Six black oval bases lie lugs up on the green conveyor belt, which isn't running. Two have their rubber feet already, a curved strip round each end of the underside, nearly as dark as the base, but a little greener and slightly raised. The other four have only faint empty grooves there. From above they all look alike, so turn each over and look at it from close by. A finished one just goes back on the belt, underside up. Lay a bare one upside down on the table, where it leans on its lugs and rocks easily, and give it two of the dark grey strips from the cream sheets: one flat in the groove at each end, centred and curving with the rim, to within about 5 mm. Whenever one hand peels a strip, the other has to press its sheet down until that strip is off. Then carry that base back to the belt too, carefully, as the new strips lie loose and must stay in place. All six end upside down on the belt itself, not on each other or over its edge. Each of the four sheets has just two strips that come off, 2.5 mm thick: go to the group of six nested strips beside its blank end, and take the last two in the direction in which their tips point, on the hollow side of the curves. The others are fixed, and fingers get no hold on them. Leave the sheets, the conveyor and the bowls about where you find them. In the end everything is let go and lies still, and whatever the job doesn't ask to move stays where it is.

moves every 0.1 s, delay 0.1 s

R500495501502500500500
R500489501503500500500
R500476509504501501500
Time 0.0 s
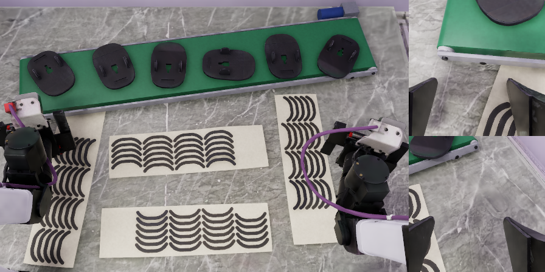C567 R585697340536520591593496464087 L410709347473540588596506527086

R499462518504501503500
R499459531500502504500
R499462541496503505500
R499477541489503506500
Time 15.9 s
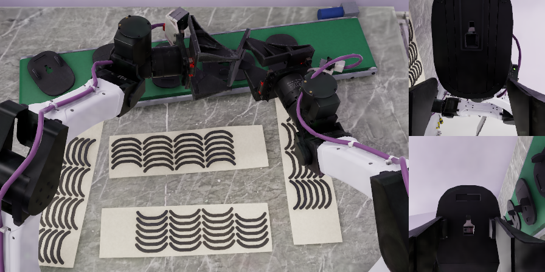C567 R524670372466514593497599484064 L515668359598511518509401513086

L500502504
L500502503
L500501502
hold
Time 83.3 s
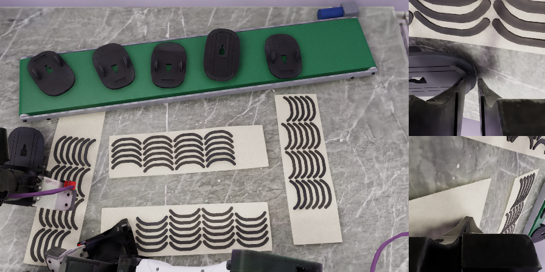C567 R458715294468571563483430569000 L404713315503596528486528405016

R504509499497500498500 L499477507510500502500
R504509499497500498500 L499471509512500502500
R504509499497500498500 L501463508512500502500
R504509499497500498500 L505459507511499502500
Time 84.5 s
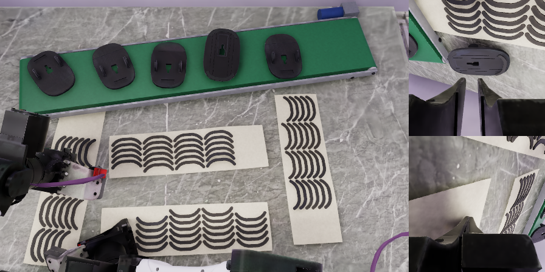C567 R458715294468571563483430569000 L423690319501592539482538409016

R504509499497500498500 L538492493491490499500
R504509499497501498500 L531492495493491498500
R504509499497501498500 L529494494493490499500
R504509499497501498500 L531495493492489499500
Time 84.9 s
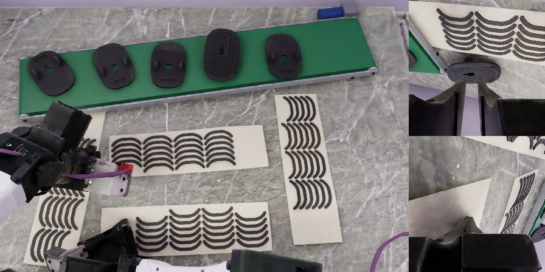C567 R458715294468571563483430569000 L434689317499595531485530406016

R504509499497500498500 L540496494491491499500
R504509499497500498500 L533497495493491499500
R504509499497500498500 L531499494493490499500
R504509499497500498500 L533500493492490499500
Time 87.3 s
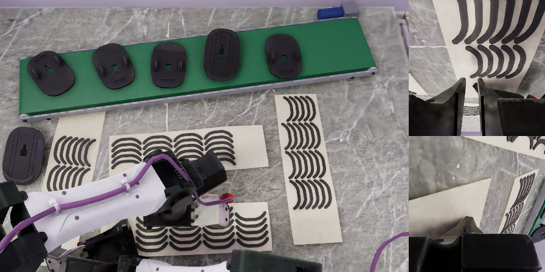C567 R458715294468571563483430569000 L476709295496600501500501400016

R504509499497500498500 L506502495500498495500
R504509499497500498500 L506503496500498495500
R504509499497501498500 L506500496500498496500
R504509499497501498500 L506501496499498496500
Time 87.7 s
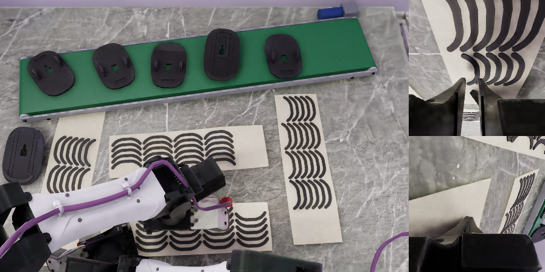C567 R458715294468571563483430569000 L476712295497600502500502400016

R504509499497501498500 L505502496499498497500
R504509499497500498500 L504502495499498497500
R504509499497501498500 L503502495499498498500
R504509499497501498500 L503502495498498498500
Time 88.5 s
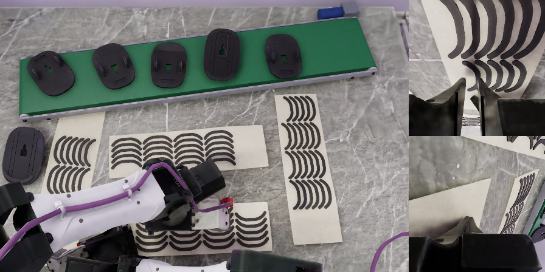C567 R458715294468571563483430569000 L477713295499600503500503400016

R504509499497501498500 L502499495
R504509499497501498500 L502499495
R504509499497501498500 L501499496
R504509499497501498500 L500499497
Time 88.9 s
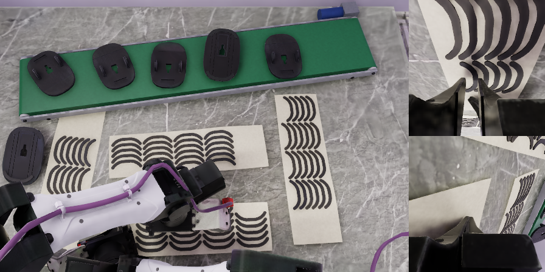C567 R458715294468571563483430569000 L478714294500600502502502400016

R504509499497500498500
R504509499497500498500
R504509499497501498500
R504509499497501498500
R504509499497501498500
R504509499497500498500
R504509499497500498500 L498499500
R504509499497501498500 L497499500500501501500
R504509499497501498500 L496502500499501502500
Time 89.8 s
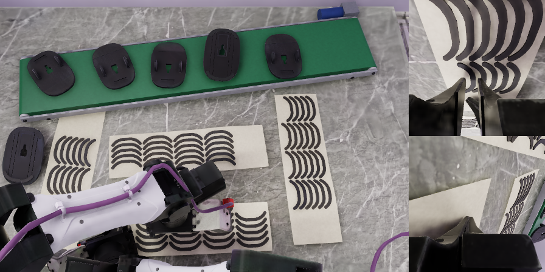C567 R458715294468571563483430569000 L478714293500600501502501400016

R504509499497501498500 L496504500499501503500
R504509499497501498500 L497504500
R504509499497501498500 L497506500499500503500
R504509499497501498500 L496508500498500504500
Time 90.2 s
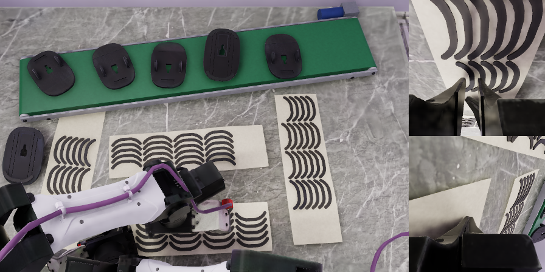C567 R458715294468571563483430569000 L477714293499600500502500400016

R504509499497501498500 L496508500498501504500
R504509499497501498500 L496508500498501504500
R504509499497500498500 L497507500499501503500
R504509499497500498500 L497507500499500503500
R504509499497500498500 L498507501
R504509499497501498500 L498506501
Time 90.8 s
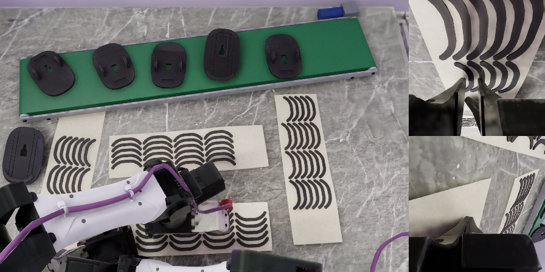C567 R458715294468571563483430569000 L477714293498600500502500400016

R504509499497501498500 L499504501
R504509499497501498500
R504509499497501498500
R504509499497501498500 L500501502500500500495
R504509499497501498500 L500501502500500500495
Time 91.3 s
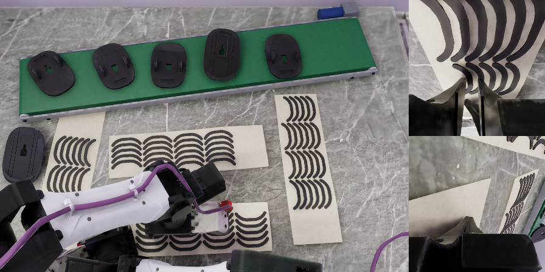C567 R458715294468571563483430569000 L476716293496600499502499400016

R504509499497501498500 L500501502500500500494
R504509499497501498500
R504509499497501498500 L500501501500501500488
R504509499497501498500 L500501501500501500490
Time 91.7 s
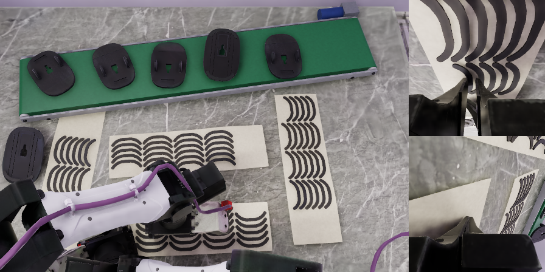C567 R458715294468571563483430569000 L476716293496600499502499400008

R504509499497501498500 L500501500500500500495
R504509499497501498500
R504509499497501498500
R504509499497501498500
R504509499497501498500
R504509499497500498500
R504509499497500498500
R504509499497501498500
R504509499497501498500
R504509499497501498500
R504509499497501498500
R504509499497501498500
R504509499497500498500 L500499499
R504509499497501498500 L500498499500500499496
R504509499497501498500 L502495500501500498496
R504509499497501498500 L503491501502500496496
R504509499497501498500 L505486502503500495496
R504509499497500498500 L506480504505500493496
R504509499497501498500 L508472505506500490496
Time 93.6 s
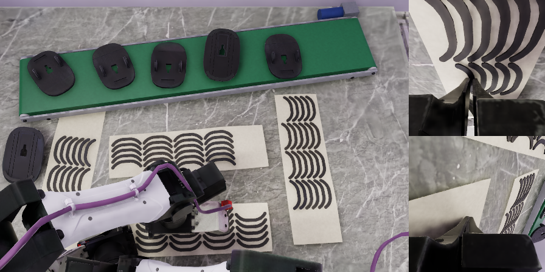C567 R458715294468570563483430569000 L476716293496600499502499400004

R504509499497501498500 L510465507508500487496
R504509499497501498500 L511462514508500486496
R504509499497500498500 L514463520509501486496
R504509499497501498500 L514467530507501488496
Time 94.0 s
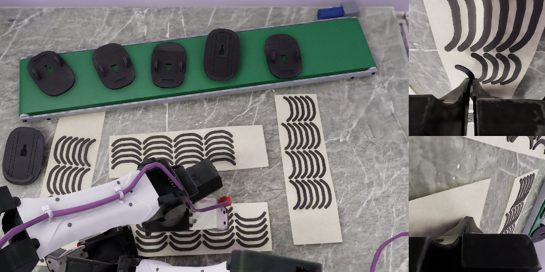C567 R458715294468570563483430569000 L476711294500600502502502400004

R504509499497501498500 L513469538506501490496
R504509499497501498500 L510471542505499491496
R504509499497501498500 L505475540503498494496
R504509499497501498500 L497480531500494495496
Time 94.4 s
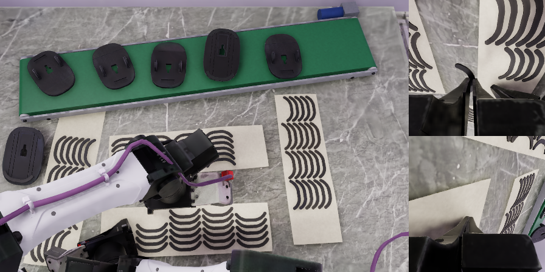C567 R458715294468570563483430569000 L479703306509599508506508400004

R504509499497500498500 L492480525499491495496
R504509499497501498500 L486477517499485494496
R504509499497500498500 L484475513499480493496
R504509499497501498500 L483475509499476492496
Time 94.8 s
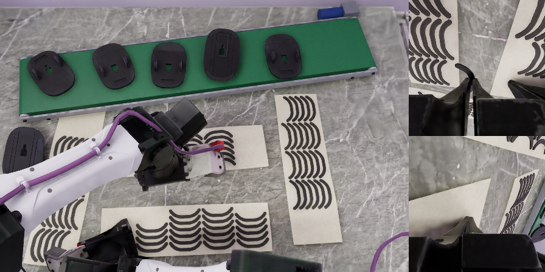C567 R458715294468570563483430569000 L475700314510599508516506402004

R504509499497501498500 L483473507500472490496
R504509499497501498500 L483470508501471489496
R504509499497501498500 L483469508502470488496
R504509499497501498500 L482472507502470489496
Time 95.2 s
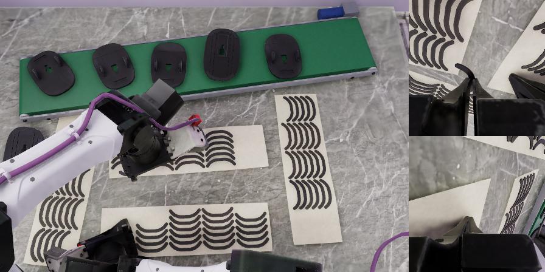C567 R458715294468570563483430569000 L468698318511599508541503409004

R504509499497500498500 L482475506502470489496
R504509499497500498500 L482478505501470490496
R504509499497501498500 L481480504501470490496
R504509499497501498500 L481482504500470490496
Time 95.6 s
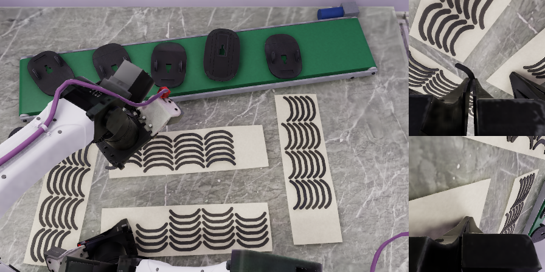C567 R458715294468570563483430569000 L461694322514598511565499424004

R504509499497500498500 L480483503500470490496
R504509499497501498500 L481483504501470490496
R504509499497501498500 L481483504501470490496
R503504499497500499500 L481483504502470490496
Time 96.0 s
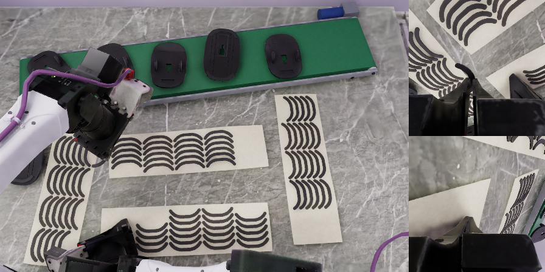C567 R458715294468570563483430569000 L453692324515598513584494446004

R503500499497500501500 L482483505502470490496
R500487499497500504500 L482484506502470491496
R498474500498500507500 L482484508502470491496
R496460501497501510500 L482485508502470491496
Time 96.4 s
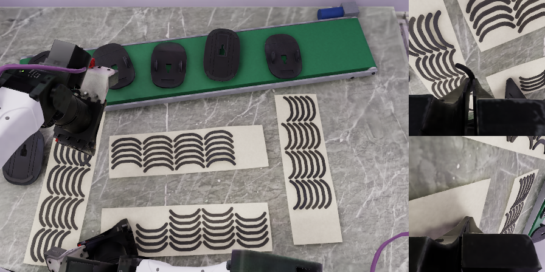C567 R458715294467570563483430569000 L445691327516597516596489473004

R494447502497501513500 L482485508503470491496
R497438510494504517500 L482485508503470491496
R500432518492506520500 L482485509504470491496
R508434528487510522500 L482485510504470491496
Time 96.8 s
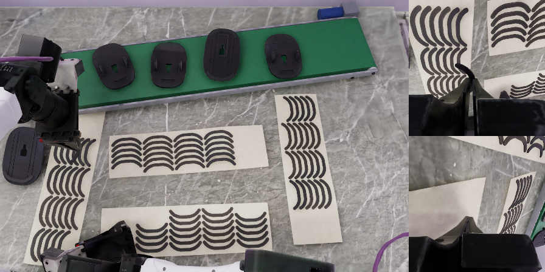C567 R457710293462572558486433573000 L437691329515597518599484502004

R514441535483512522500 L482485511504470492496
R517450535480512521500 L482486512504470492496
R518455531479511521500 L482486513505470492496
R517459527479511521500 L481487514505469493496
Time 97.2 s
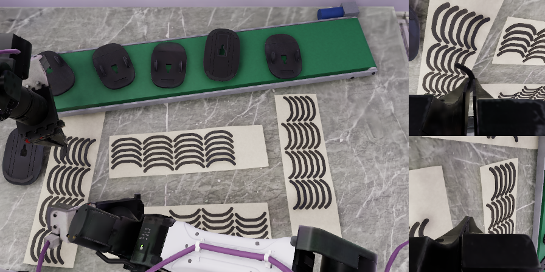C567 R461698303456574551506446584000 L429690331515597520593480530004

R516459525479510521500 L480487515505469493496
R515459524479510522500 L480488516504469493496
R515458524479510522500 L480490516504470493496
R515457523479510522540 L479491517504470493496
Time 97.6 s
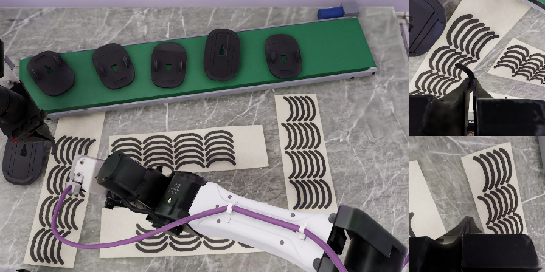C567 R467694312449576540523467592000 L422690333513597522580477556004

R514457522479510522540 L479492519504470494496
R513455521479509523540 L478494520504469494496
R511452522480509524540 L478494520504469494496
R510449522481509524540 L476495521505469494496
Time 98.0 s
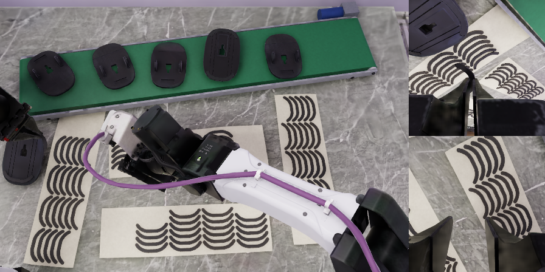C567 R474693319443577529538494592048 L415691335511597523559475577004

R509445523483510525531 L475496521504469495496
R508443522483510525508 L476499521504470495496
R508443522484510525500 L478501521504472496496
R508443523484509525500 L481505520505476497496
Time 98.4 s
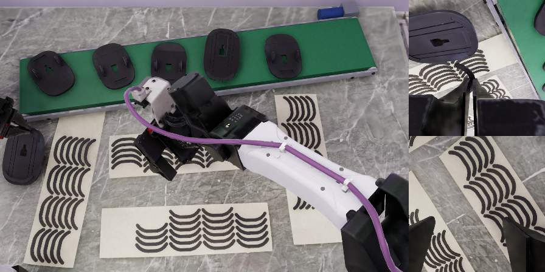C567 R480690326434572520549521584085 L408694338509597523534475591004

R508445523484509525500 L483508518505480498496
R509447523484509525500 L488511514505485500496
R509451522484509524500 L493514509504490500496
R509454523484509523500 L495510507504493501496
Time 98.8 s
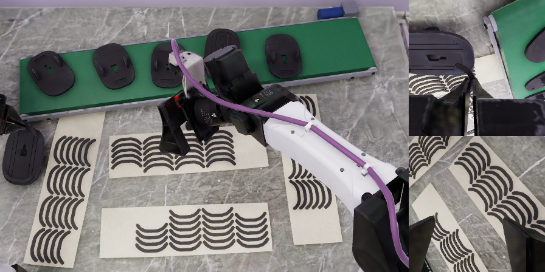C567 R485683332424563515553547571085 L404698341508597525518474595004

R509457524484509523500 L495505508505495502496
R509459524484508523500 L495500508505496502496
R510460524484509523500 L496498507504497502496
R511460523484509523500 L496496506504497502496
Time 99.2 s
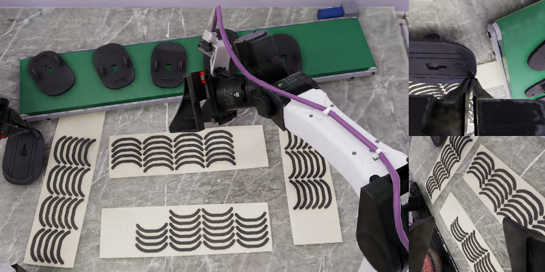C567 R490679337416552513551569551085 L404701342507596526515473595004

R513462521484509522500 L497496505503498502496
R515466519483508521500 L497496505503498502496
R516471518482508520500 L497496504503497501496
R517473517482508520500 L497496504503498501496
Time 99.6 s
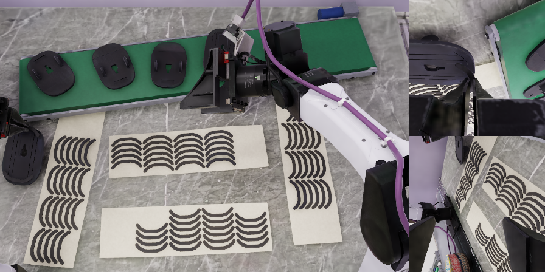C567 R495674344409538515541586530085 L404701342507596527515472595004

R517473517483509520500 L498496502502498501496
R517474516484509520500 L499496502
R516474516487508519500 L499496501
R513474514491506516500 L499496500
